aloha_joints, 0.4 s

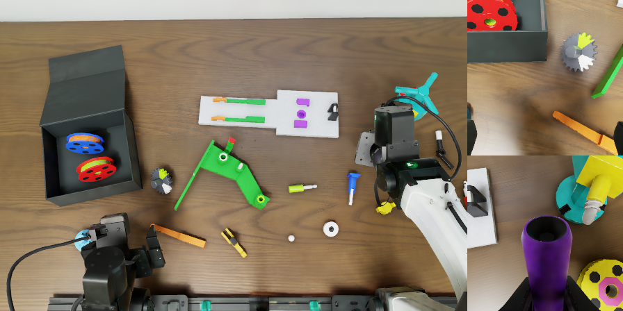R joints 6 80 46 -23 14 15, 344 -257 130, 56 -20 -80, -24 -97 7, 20. L joints -6 0 20 -62 -8 -11, 149 260 130, 75 8 -66, 15 -99 5, 92. Camera 42 40 915, 33 2 -94, 0 -100 -2
[-0.108, 0.000, 0.350, -1.077, -0.140, -0.184, 1.00, 0.113, 1.388, 0.805, -0.402, 0.252, 0.258, 0.22]

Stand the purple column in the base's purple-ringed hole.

[-0.108, 0.000, 0.350, -1.077, -0.140, -0.184, 1.00, 0.252, 1.425, 0.772, -0.122, 0.369, 0.268, 0.00]
